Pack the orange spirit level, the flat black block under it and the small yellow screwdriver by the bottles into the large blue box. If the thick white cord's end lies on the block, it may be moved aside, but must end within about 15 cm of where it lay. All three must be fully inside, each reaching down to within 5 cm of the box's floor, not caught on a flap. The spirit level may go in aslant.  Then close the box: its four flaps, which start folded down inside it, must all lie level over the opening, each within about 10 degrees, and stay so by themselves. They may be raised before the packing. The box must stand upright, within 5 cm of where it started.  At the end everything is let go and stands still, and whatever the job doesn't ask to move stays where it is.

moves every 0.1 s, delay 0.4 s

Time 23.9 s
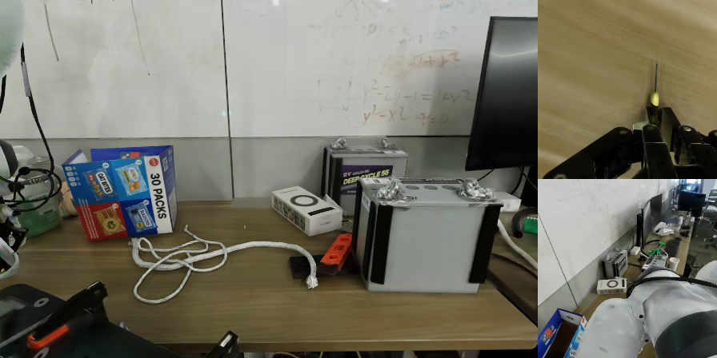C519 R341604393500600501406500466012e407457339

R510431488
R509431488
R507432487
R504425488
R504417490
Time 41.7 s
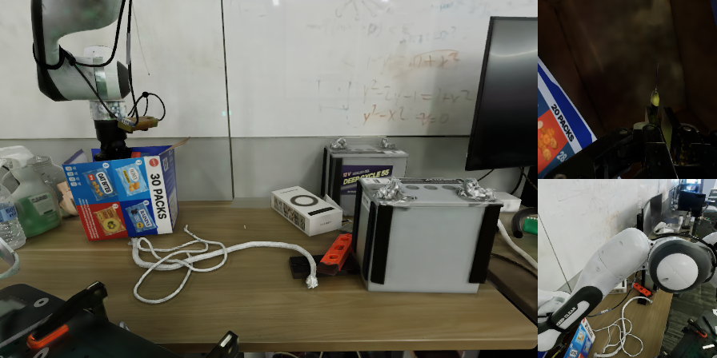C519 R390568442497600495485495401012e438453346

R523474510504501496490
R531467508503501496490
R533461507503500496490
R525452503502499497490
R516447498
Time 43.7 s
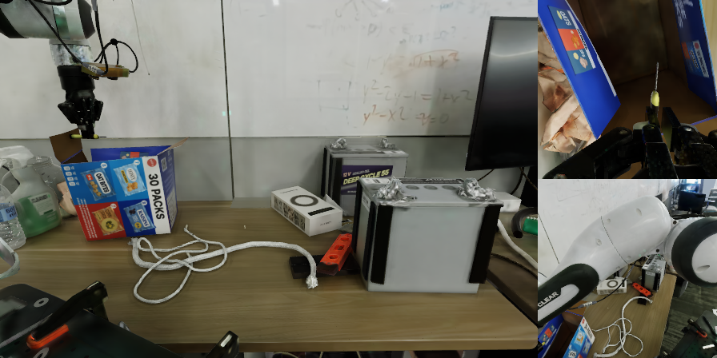C519 R378534441498600499486499401012e433440338

R496500499502503498490
R497500499502502498490
R497500499502502498490
R497500499
hold
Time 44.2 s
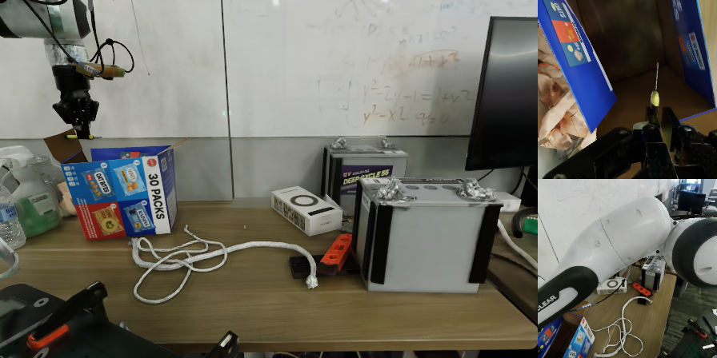C519 R376534440498600499486499401012e432440338

R502500501
R503499502
R504499503
R503499502
R502500501
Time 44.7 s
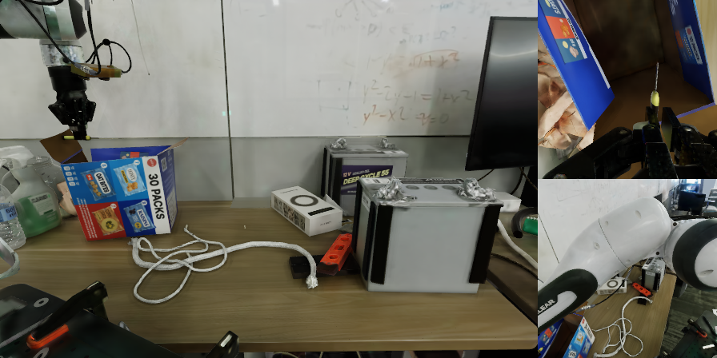C519 R374535439499600499484499401012e431440338

hold
R500501498
R500501498
hold
hold
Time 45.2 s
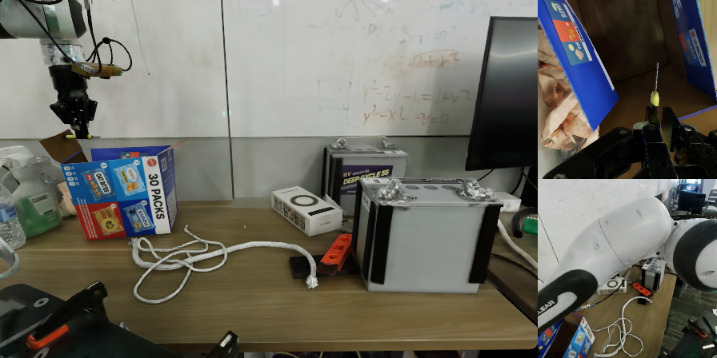C519 R375534440500600500484500401012e431440338

hold
hold
hold
R514501506500496500490
R528501512500493500490
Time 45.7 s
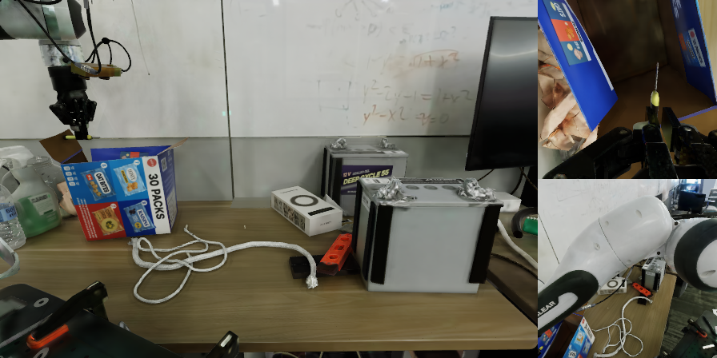C519 R375535440500600501485501401012e431439337

R540502516499489501490
R546502519499486501490
R547502519499485502490
R544503519499485502490
R527503513499469502490
R511502508499453502490
R498502504499442502490
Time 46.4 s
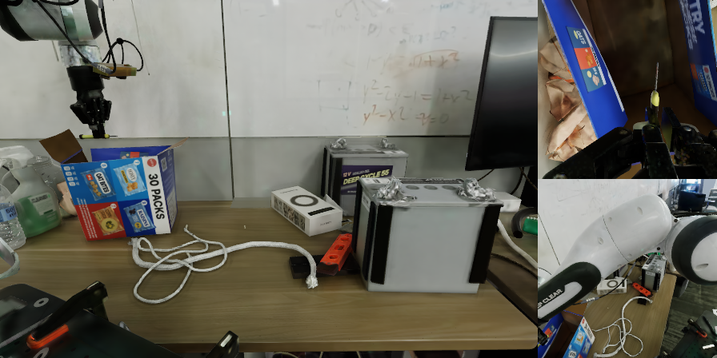C519 R386535444501600501492501400012e435439338

R492503501498437502490
R492504500497435502490
R495505500497434502490
R498505500496434502490
R499504500496434502490
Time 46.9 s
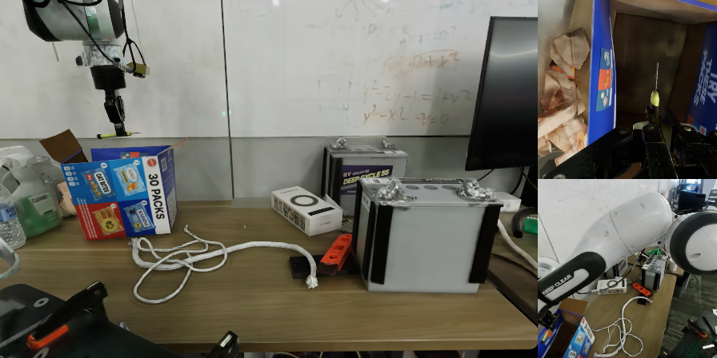C519 R397534447502600502538501407012e440440338

R499503500496434502490
R499503500496434502490
R509513501495447502490
R520524503495460502490
R520524503496475503490e527523513
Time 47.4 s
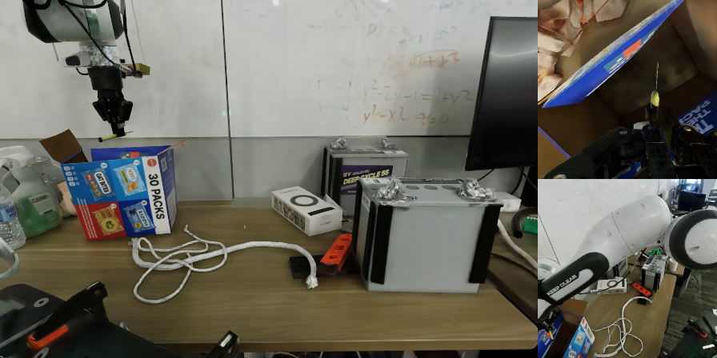C519 R396535447502600503594499465012e443441339

R513533501496486503490e527527514
R504540500497492504490
R499541500497495505490
R496545501497496505490
R495546502498498505490
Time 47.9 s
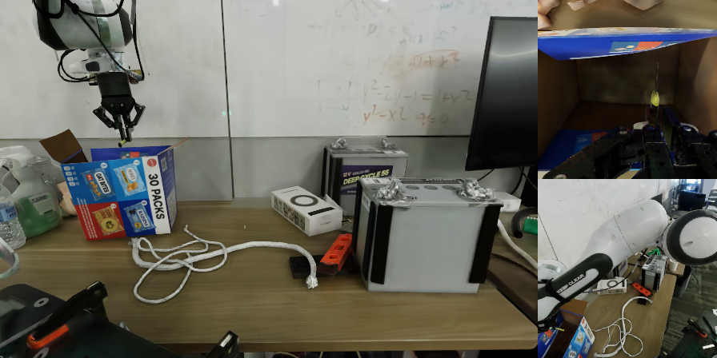C519 R401540447504600502598496519012e448444341

R497543503499498504490e516534514
R499542503499499504490e516534513
R498539502499501505490
R497534502499502505490
R497528502499502505490
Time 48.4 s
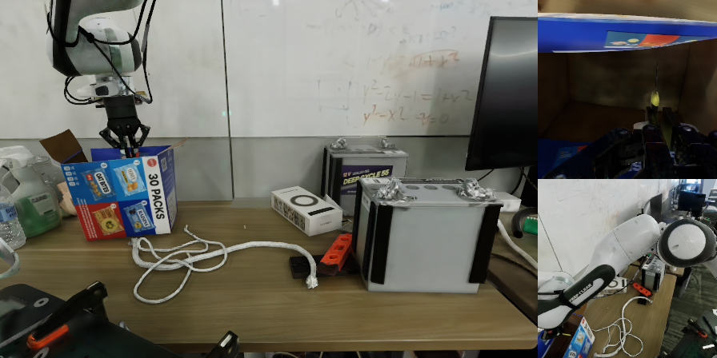C519 R402554446503600500597497525012e452451345

R497519503499502504490e513524506
R499515502499502504490e515521505
R499513501499502504490
R501512498498502504490
R501512497498502504490
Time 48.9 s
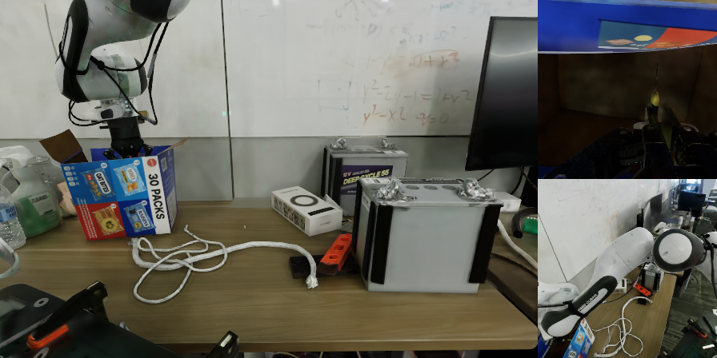C519 R402567445503600500596497527012e455459347

R500511497498502504490
R500511498499502504490e516517502
R500510499499502504490e516518502
R499508500499503504490
R500506501498503504490
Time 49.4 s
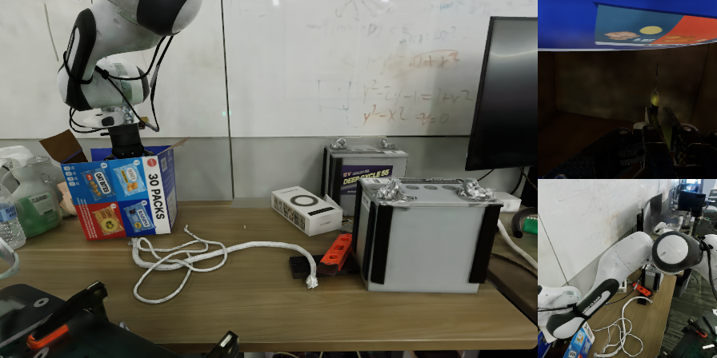C519 R403571444503600500596497527012e457462348

R500504501498503504490
R500502502498502503490
R500502502498502503490
R502502502498502503490
R502503502
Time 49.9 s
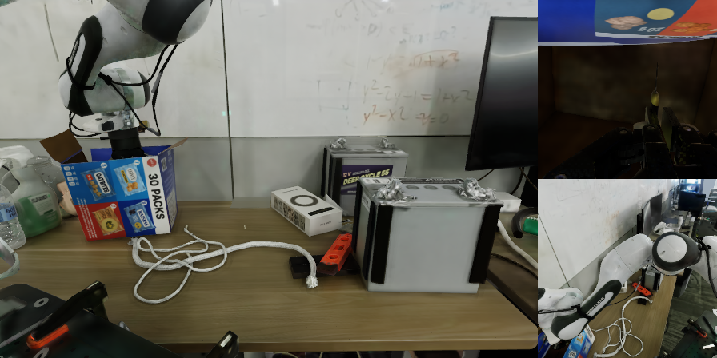C519 R402574443502600501596497527012e459464348

R502502502
R500501502
hold
hold
hold
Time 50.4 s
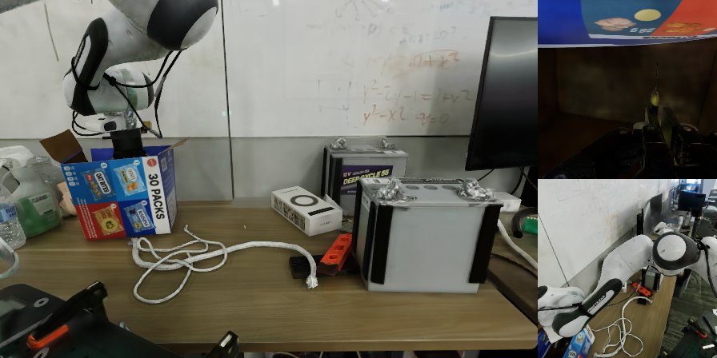C519 R403574443499600500597501525012e461465348

hold
hold
hold
hold
R502501500
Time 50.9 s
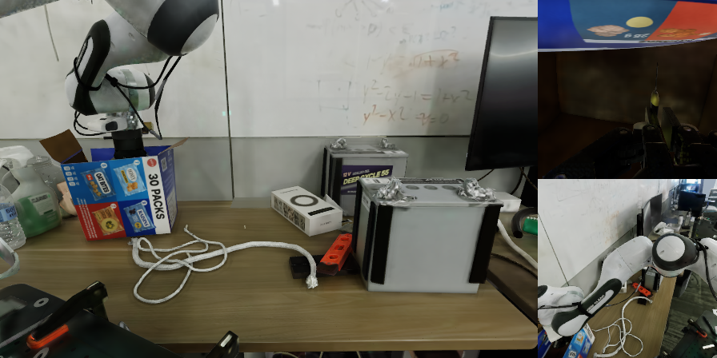C519 R403574444498600499597502524012e462467349

R503501500
R503499498
R502498496
R502496495
R502494494
R502493493
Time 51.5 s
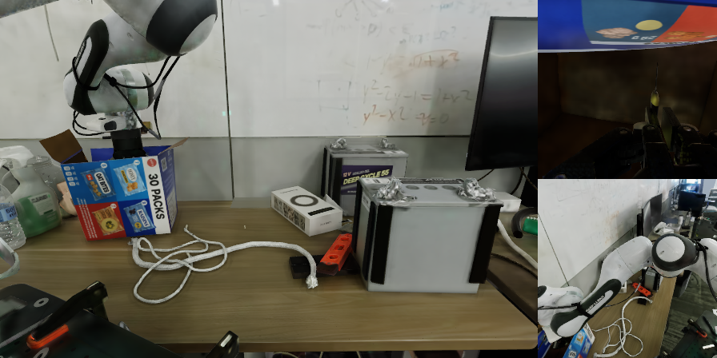C519 R402574444499600499597501525012e461467349

R503491492e511495496
R503490491e513494495
R502489489
R501490488
R502492487
R502492487
R502491487
R502491488e515494494
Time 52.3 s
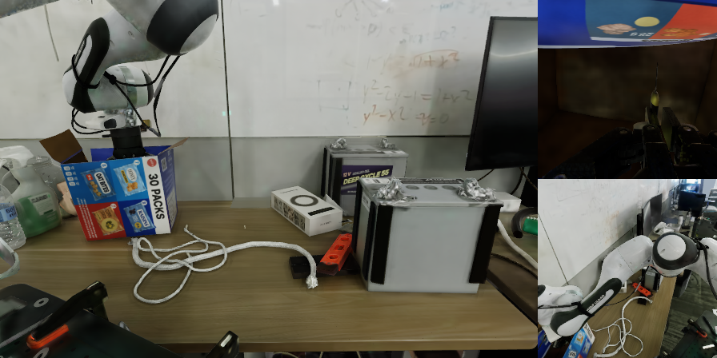C519 R403573443500600499597500526012e462466348

R502491489e514494495
R502492490
R500495490
R500497491
R500497492
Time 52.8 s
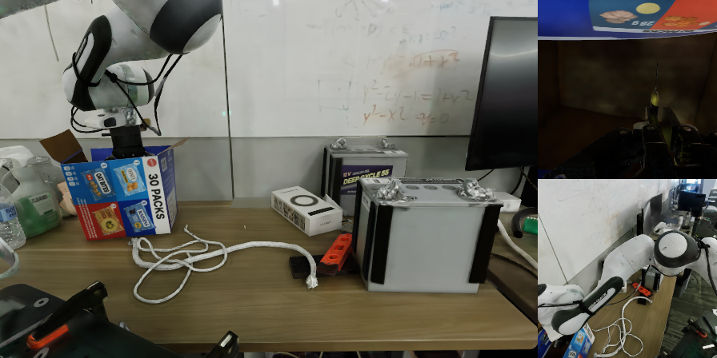C519 R403571442500600499596500527012e464466348

R500497494
R500498497
hold
hold
hold
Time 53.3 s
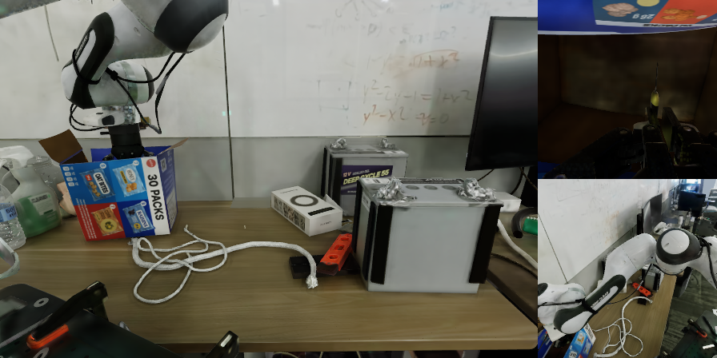C519 R403570440499600499597501525012e466465347

R500499502
R500499502
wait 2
R499500506
R497501511
R496501516
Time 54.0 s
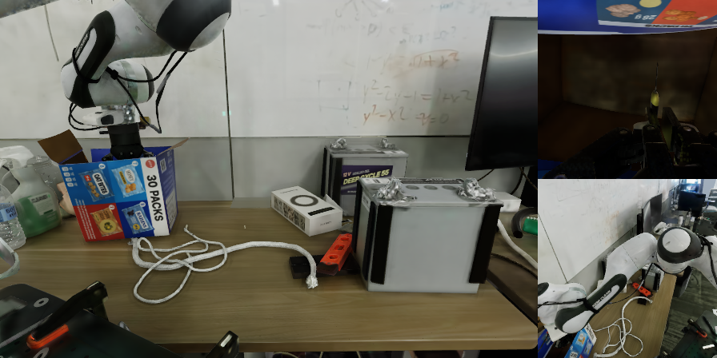C519 R403570439499600499597501525012e467465347

R494501521
R494503523
R494505523
R494516518
R495526514497498501490e488533511
R498530503497498501490e497530508
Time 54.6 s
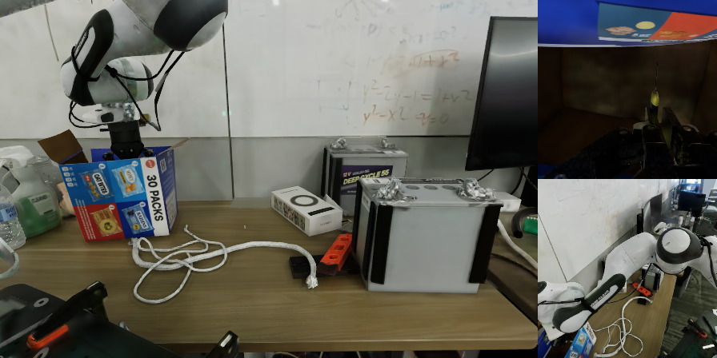C519 R403568442499600501597500524012e465465347

R501530496497498501490
R500523495497499502490
R501511492498499502490
R502501489
R503495486
